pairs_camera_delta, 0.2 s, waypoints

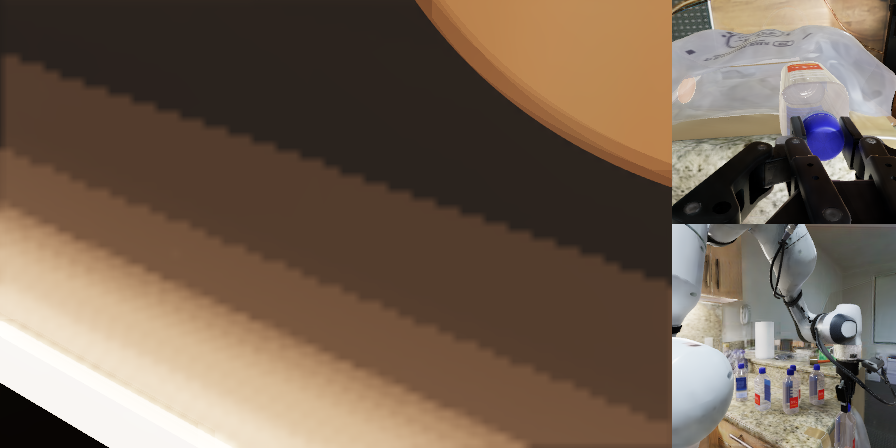R 44 -193 1285, 1 78 62, 83 34 -45, 30. Camera 741, 0 -78 -63

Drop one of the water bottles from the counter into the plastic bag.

position x=-5 y=+5 z=+12 rotation rx=+0.5 ry=-1.4 rz=-0.7 grip=-30
